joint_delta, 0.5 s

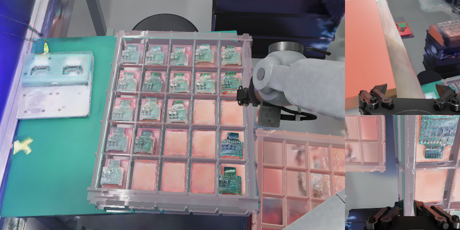R joints 73 37 -140 105 -39 17 -22, 502 -357 60, 38 2 -93, 7 100 5, 19. L joints 35 75 -7 -115 -135 26 33, 416 321 545, 77 -25 -59, -29 -96 2, 89. Camera 7 -195 902, 48 3 -87, 0 -100 -3

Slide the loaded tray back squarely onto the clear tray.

R503499500498499499499481
